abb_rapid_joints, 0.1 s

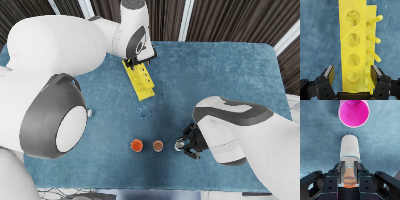R joints 27 -5 -15 -166 70 144 -13, 291 -106 73, -5 57 -82, -100 -9 0, 18. L joints -10 30 -5 -107 3 136 90, 617 88 96, 0 0 -100, -48 88 0, 60. Camera 137 -12 849, 39 5 -92, 9 -100 -2
T_ROB_R: MoveAbsJ [27.1,-4.6,-15.1,-165.8,70.4,144.1,-13.0], vmax, fine, tool0;
T_ROB_R: g_MoveTo 17.9;
T_ROB_L: MoveAbsJ [-10.2,29.5,-4.8,-107.1,3.4,136.4,89.7], vmax, fine, tool0;
T_ROB_L: g_MoveTo 60.0;

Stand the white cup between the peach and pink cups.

T_ROB_R: MoveAbsJ [27.3,-5.4,-14.9,-166.5,70.1,144.6,-11.9], vmax, fine, tool0;
T_ROB_R: g_MoveTo 11.1;
T_ROB_L: g_MoveTo 59.9;
